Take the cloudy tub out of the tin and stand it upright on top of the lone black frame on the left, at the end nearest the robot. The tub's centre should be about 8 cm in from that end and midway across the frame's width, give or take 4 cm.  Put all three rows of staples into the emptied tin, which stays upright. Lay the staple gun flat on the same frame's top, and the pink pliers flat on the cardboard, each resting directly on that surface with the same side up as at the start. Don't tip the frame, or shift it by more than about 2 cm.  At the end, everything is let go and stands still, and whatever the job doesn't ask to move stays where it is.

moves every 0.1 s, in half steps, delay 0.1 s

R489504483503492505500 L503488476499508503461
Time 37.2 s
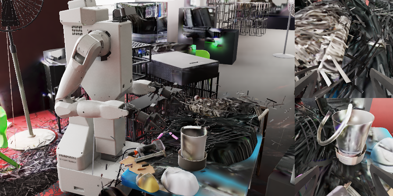C520 R525675616589535471468503405089e376667672 L564681731586540469466501406082e415667781

R477506467504486511500 L511472453499518503461
R465506446501484513500 L513462433497524502475
R465504449501480513500 L519450432497524499495
R466510455502478515500 L516454434498524501500
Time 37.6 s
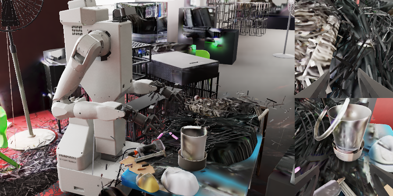C520 R519675607589543483479503402089e373666662 L565677718579543456452498412048e421669782

R477508471501488511500 L512468459498514501500
R476508470500488512500 L513470461500512500500
R471512468502484512500 L507468443499518503500
R466514455500480516500 L506464428500524504500
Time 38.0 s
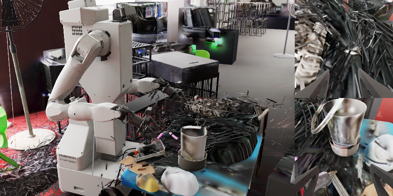C520 R515676603587549493489504401089e370664651 L565674709573545449444496417049e429671783

R472508454498488513500 L516464455500516500500
R474508466500486512500 L515468457500514500500
R471512468501482513500 L506472442500516504500
R464516456500480516500e468448401 L503472427501520506500
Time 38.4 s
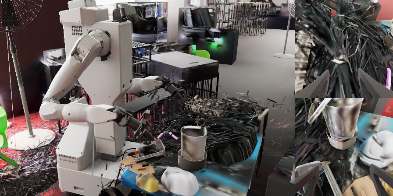C520 R510677595583556502500503400089e366659636 L565669698565548441435494424049e440674782

R473510456496488514500e476456420 L509468449498514501500e561508498
R471508461496484514500 L511470455500512500500e562506500
R469510460499482514500 L507478446505514504500
R464514456498480517500 L503478432506518506500
